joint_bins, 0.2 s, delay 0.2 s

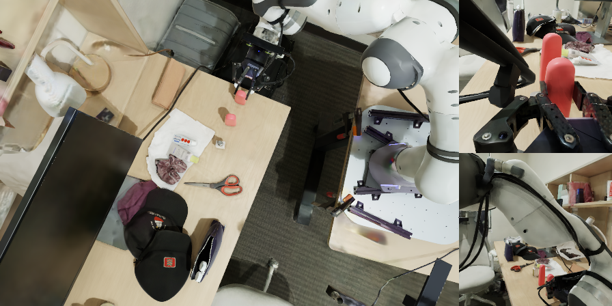R joints -39 55 3 -89 61 85 34, 570 -115 66, 16 97 -17, 99 -17 0, 38. Camera 543 169 1006, 2 -8 -100, -97 -24 0

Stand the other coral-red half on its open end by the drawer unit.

128 128 128 128 128 128 128 0
